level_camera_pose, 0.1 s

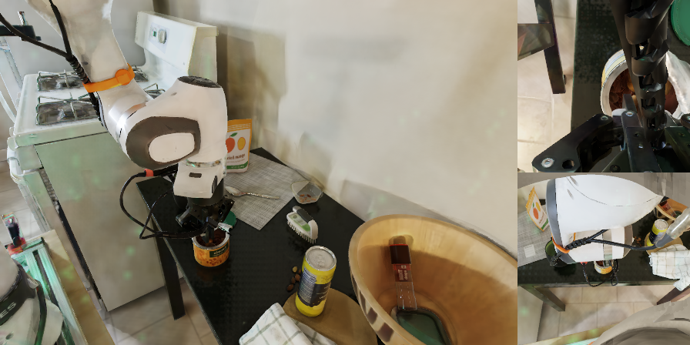R -95 464 447, -2 100 -1, 77 2 64, 10. Camera 537, 2 54 84, 100 -5 0
R476616362498600499577502564010

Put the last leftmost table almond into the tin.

R477618364499600500577501563000
